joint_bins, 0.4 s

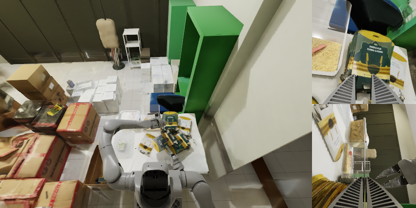R joints -107 -20 -4 -119 -85 9 -25, 341 -100 146, 90 43 -8, 8 1 100, 4. L joints -46 28 114 -109 -156 -12 48, 574 -90 206, 47 -31 -83, 4 -93 37, 32. Camera -113 -15 1388, 63 0 -78, -2 -100 -2

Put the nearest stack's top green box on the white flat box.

133 150 100 126 100 107 139 4 120 127 135 147 136 158 123 70
